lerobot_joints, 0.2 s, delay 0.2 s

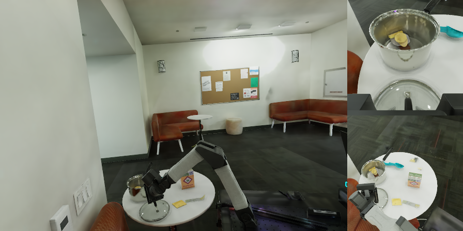R joints -3 113 72 -3 36 30, 478 -112 63, 55 -63 -55, -76 -65 -1, 34. Camera 138 696 646, 21 -97 -14, -98 -20 -9
{"j1.pos": -3.5, "j2.pos": 113.1, "j3.pos": 72.3, "j4.pos": -2.7, "j5.pos": 36.4, "j6.pos": 30.3, "grip.pos": 45}

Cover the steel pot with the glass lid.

{"j1.pos": -4.0, "j2.pos": 113.0, "j3.pos": 72.5, "j4.pos": -3.9, "j5.pos": 35.2, "j6.pos": 29.1, "grip.pos": 46}
